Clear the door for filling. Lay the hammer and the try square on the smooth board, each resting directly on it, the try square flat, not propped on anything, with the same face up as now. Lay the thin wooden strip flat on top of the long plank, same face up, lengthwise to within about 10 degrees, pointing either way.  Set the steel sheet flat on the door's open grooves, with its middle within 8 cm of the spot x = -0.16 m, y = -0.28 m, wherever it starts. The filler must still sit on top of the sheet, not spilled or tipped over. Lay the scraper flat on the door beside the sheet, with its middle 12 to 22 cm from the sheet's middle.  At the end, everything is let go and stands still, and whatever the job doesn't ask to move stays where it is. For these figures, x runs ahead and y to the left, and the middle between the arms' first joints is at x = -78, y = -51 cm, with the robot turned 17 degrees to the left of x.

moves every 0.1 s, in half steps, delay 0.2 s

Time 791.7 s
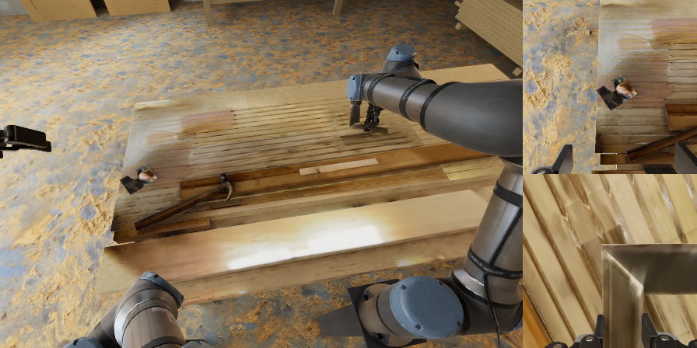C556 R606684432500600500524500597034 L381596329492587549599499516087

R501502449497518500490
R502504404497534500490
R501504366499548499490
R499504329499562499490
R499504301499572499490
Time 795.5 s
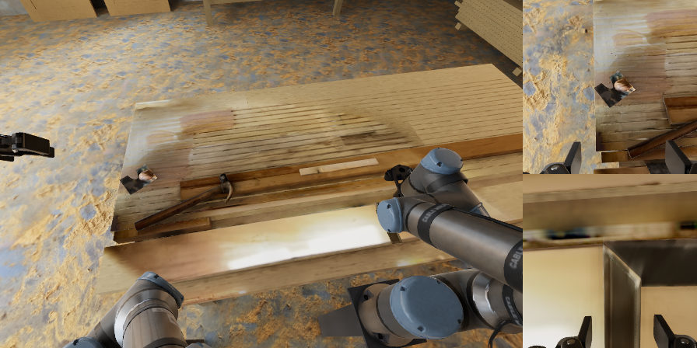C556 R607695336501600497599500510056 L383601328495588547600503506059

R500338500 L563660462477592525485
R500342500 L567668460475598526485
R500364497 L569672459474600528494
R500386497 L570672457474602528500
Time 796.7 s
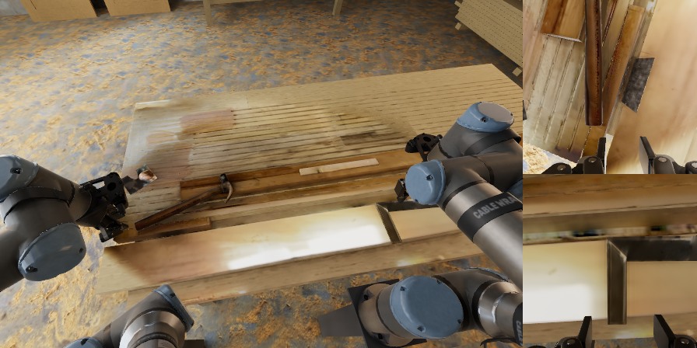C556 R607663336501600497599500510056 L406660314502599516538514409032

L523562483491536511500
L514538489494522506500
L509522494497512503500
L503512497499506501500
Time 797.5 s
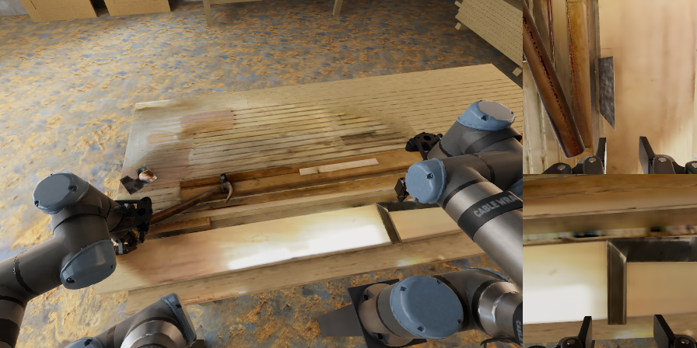C556 R607663336501600497599500510056 L410671311499599511514511402032

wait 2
L511512503510498502500
L523524506520498503500
L538542513538498505500
L551556518552498508500
L549576525549498508500
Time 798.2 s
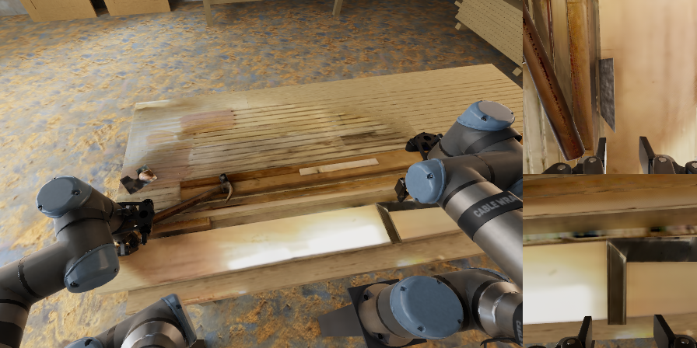C556 R607663336500600497599500510056 L412673311498599515515516402032

L548590529539500506500
L533588529525500503500
L521582527516500502500
L512566521508500500500
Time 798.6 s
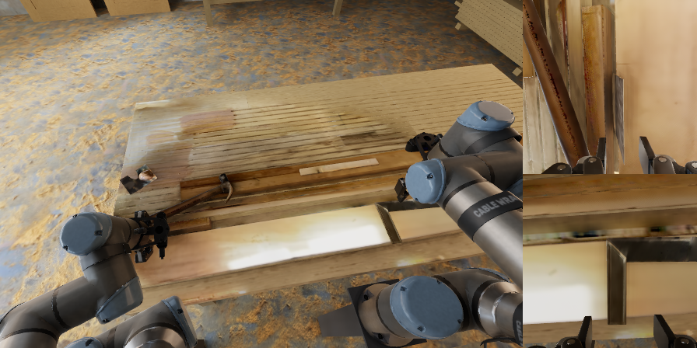C556 R607663336501600497599500510056 L417683315494594534514534407032

L505552517
L503538514
L501526510
L501516507
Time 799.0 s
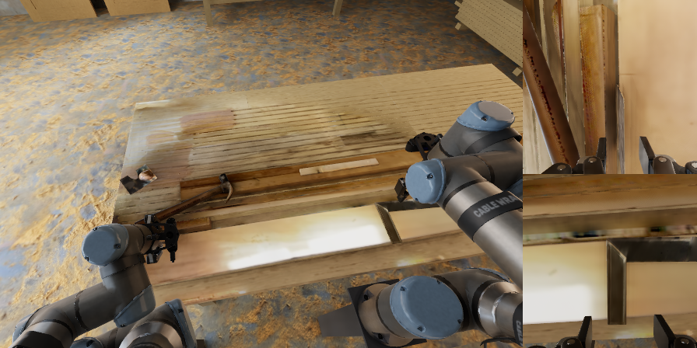C556 R607663336500600497599500510056 L418691317494593537514538408032

L500510503
L500504503500500500468
L499502501500500500468
L499502501500500500468
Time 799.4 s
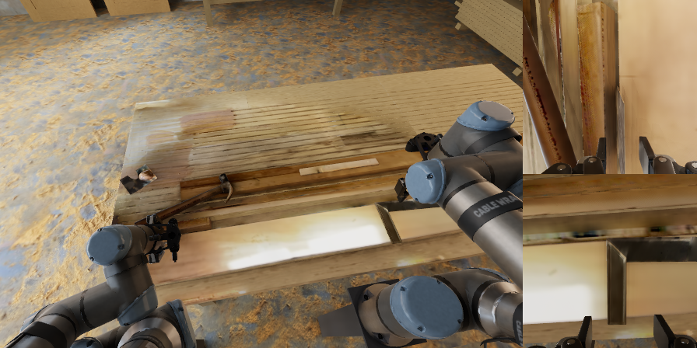C556 R607663336501600497599500510056 L418693318494593537514538408032

hold
L500500500500500500480
hold
L502482493
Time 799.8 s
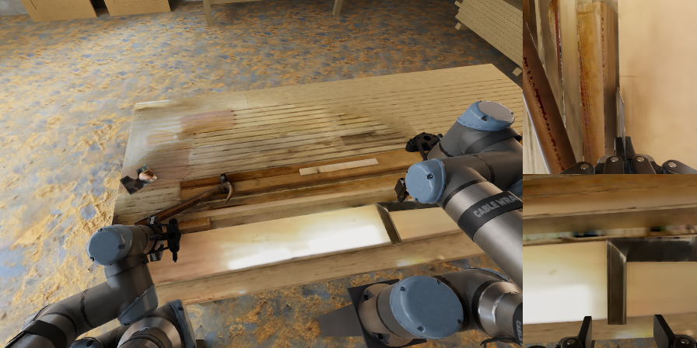C556 R607663336501600497599500510056 L418693318494593537514538408002

L503464486
L503434475
L505408465
L506392458
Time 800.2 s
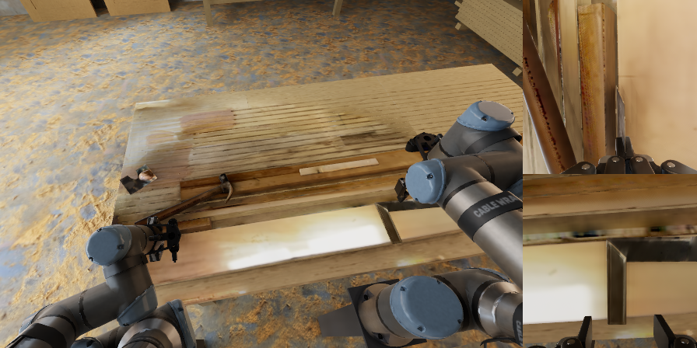C556 R607663336501600497599500510056 L419690317494593537514537408002

L508382453
L508394456
L508406462
L506434472
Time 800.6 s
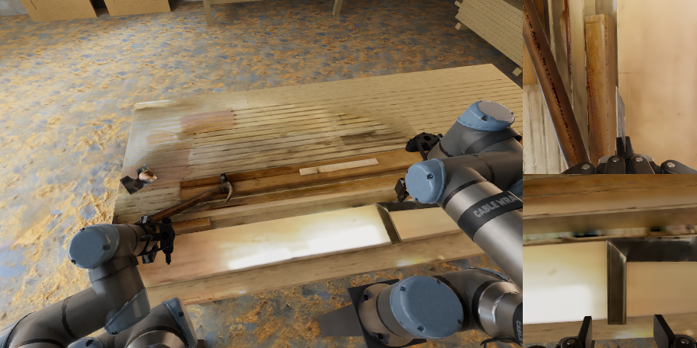C556 R607663336501600497599500510056 L419678312494593537514537408002

L505458482
L502476490
L501486496
L501492499
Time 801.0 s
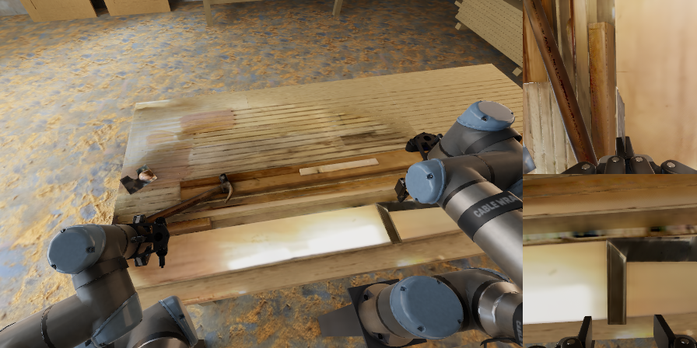C556 R607663336501600497599500510056 L420671309494593537514537408002

L500494500
hold
hold
hold
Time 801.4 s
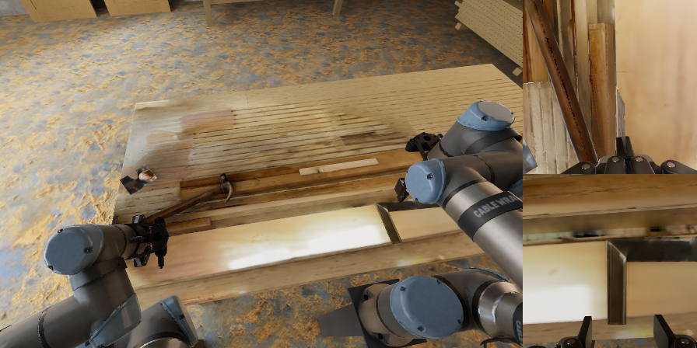C556 R607663336501600497599500510056 L420670309494593537514538408002

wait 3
L491498514500488503498
L483496525501476504497
L465492550501456507498
L451488570504438510498
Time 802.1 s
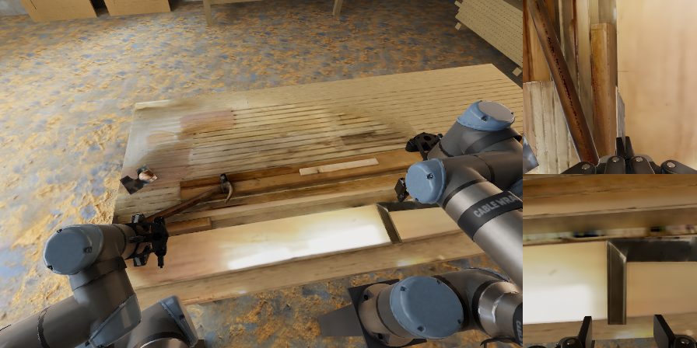C556 R607663336500600497599500510056 L419669310493593537516538409002

L435488594504420513498
L423488610507408516498
L414492627507398519498
L408496636507394519498
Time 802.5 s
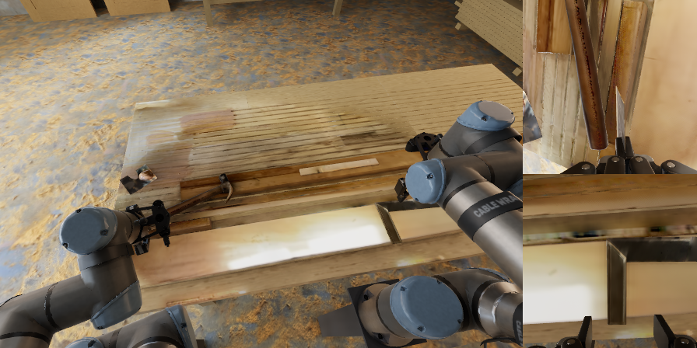C556 R607663336500600497599500510056 L413668318479592534538540417002

L408504638508392520498
L410508637508390520498
L414514627508390520498
L419516620507390521498
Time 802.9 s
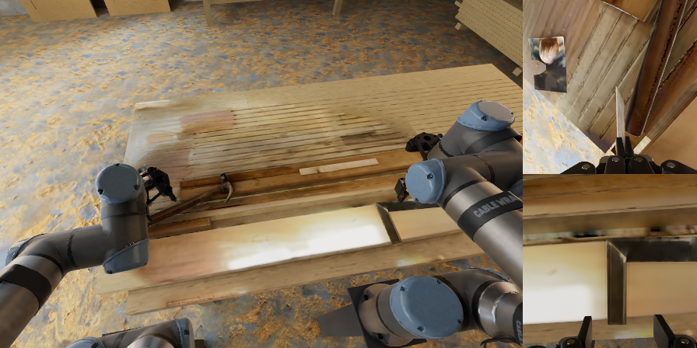C556 R607663336500600497599500510056 L401667334460589522568545442002

L422520615507390521498
L424522612507390521498
L424524612507390521498
L423528613507390521498
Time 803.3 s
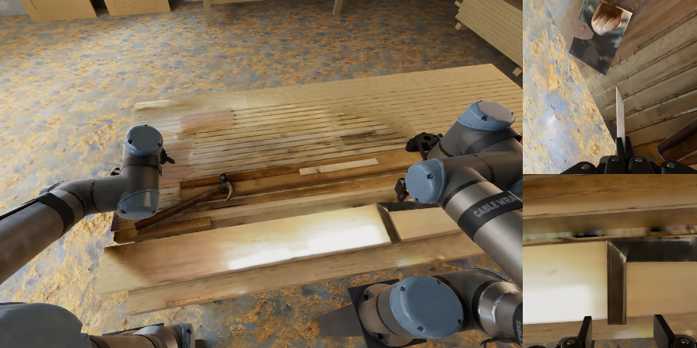C556 R607663336500600497599500510056 L391669349447585502582552479002

L423530613505390520498
L420532613505390520498
L426532605504398518498
L430532598504408518498
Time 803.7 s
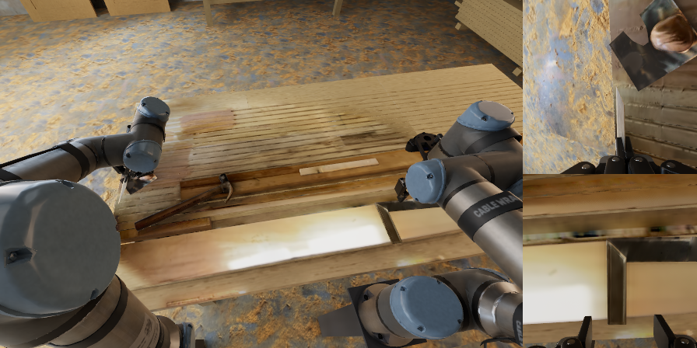C556 R607663336500600497599500510056 L382672363445580479579559519002

L445528578503426514498
L455524563503440511498
L470516540501460507498
L481512524501476504498
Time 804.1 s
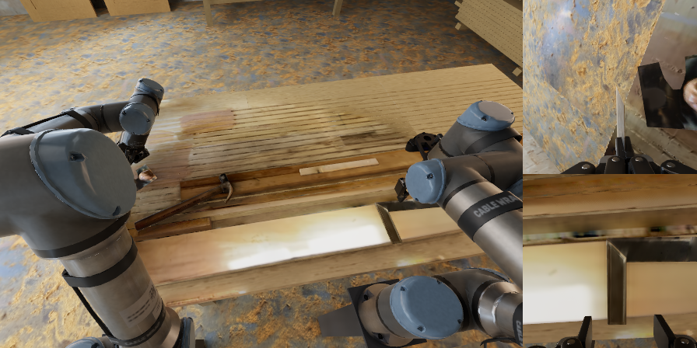C556 R607663336500600497599500510056 L375675374450577461562563546002

L491508511500486503498
L497506506499494501498
L499504501
hold
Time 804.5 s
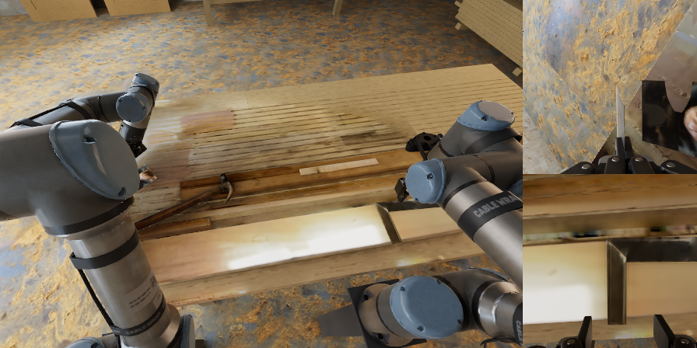C556 R607663336500600497599500510056 L372676377453577456556564552002

hold
hold
hold
hold
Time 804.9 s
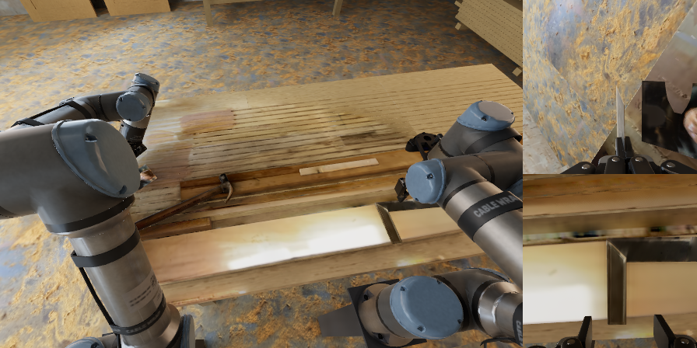C556 R607663336500600497599500510056 L372676377453576455556564552002

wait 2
L501512501
L501526504
L503542506
L504554507
L504554507
L506550506
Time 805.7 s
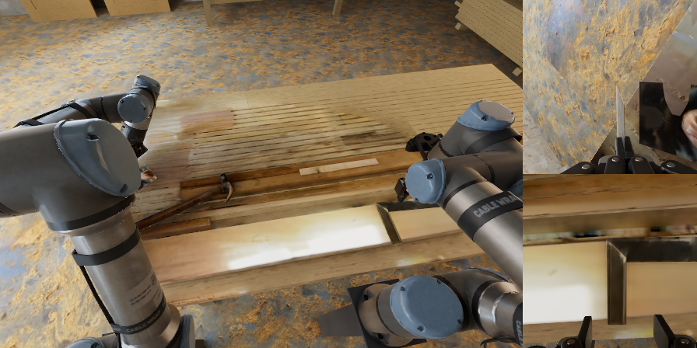C556 R607663336500600497599500510056 L372680377453576455556565552002

L510540510
L515534513
L521524519
L525514523
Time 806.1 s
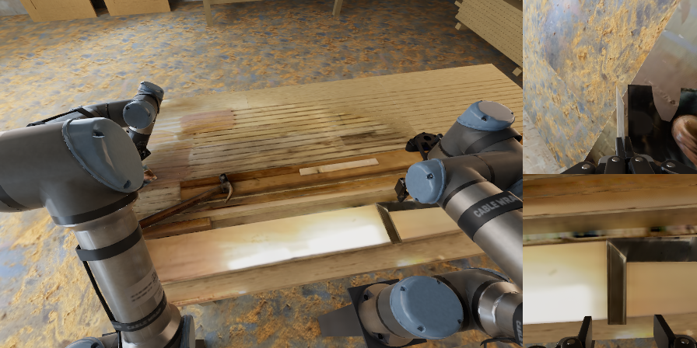C556 R607663336500600497599500510056 L373685378453576455556565552002

L529508527503510500498
L533504529501520499498
L543504533501534499498
L552504539500546500497
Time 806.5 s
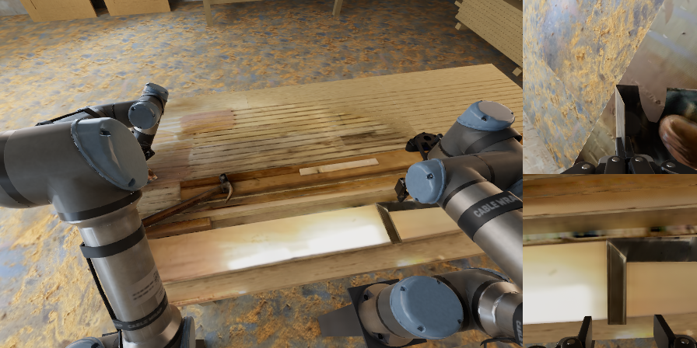C556 R607663336500600497599500510056 L376687381452576457557564551002

L569502542500558500497
L580500545500568500497
L597498546500562500497
L610498544500552500496
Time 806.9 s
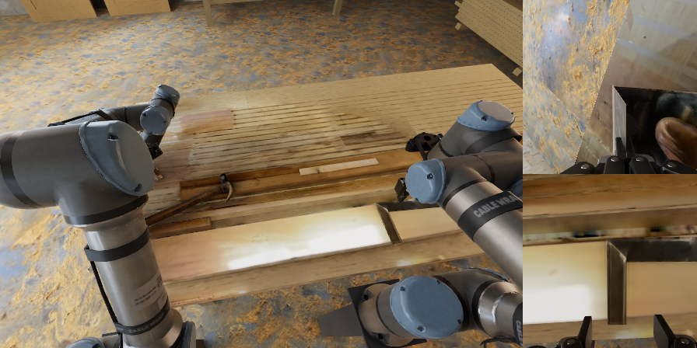C556 R607663336500600497599500510056 L382688386445576467566565539004

L622498543500536500497
L629498542501522499497
L635500542501512499497
L636502541
